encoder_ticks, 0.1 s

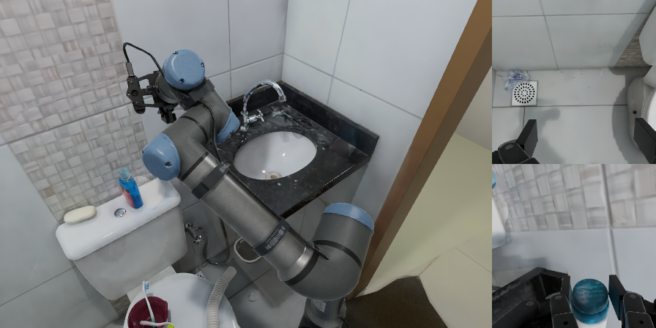R joints -64 -94 -52 -79 69 -63, 639 -250 226, 75 -4 -66, 64 -16 75, 37. L joints -45 -53 -111 -84 71 39, 371 363 -70, 47 1 -88, 2 -100 0, 87. Camera -118 1 701, 60 -43 -68, -58 -81 1
1319,979,1460,1146,2833,1327,37,1533,1447,781,1091,2855,2496,87

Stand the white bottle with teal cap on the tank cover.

1318,981,1451,1156,2835,1331,0,1533,1447,781,1091,2855,2496,88
